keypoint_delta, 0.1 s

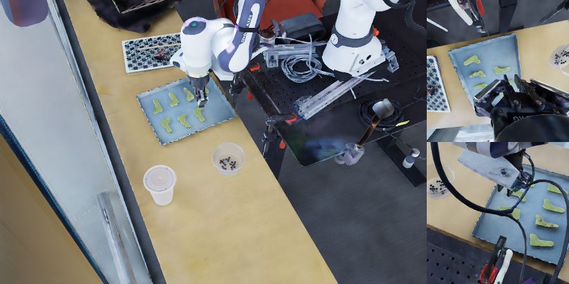R -45 1138 980, 3 100 1, 24 1 -97, 25. Camera 1241, 0 82 58, 100 0 0

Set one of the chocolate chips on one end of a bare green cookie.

R548496418487500501499500496
